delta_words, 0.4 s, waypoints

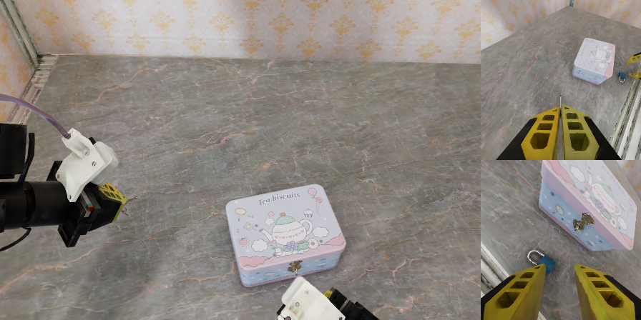R 104 651 218, -24 72 65, 63 -39 67, 37. L -187 527 344, 64 62 45, 58 0 -81, 0. Camera 697, -1 78 62, 100 2 0

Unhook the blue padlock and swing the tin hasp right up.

R left 17 up 12 away 20 tipaway 11 cw 11 tipleft 19 open 1 L right 1 away 1 tipaway 0 close 1
